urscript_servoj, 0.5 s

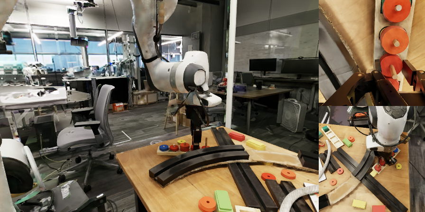R joints 12 29 -1 -119 0 149 56, 578 112 33, 0 0 -100, 70 71 0, 35. Camera 83 -277 338, 62 75 -23, 77 -64 -3
servoj([0.2135, 0.4991, -0.0219, -2.0844, 0.0006, 2.6044, 0.9752])
rq_move(148)

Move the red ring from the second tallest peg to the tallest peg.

servoj([0.2139, 0.4725, -0.0228, -2.0947, -0.0006, 2.5847, 0.9754])
rq_move(177)
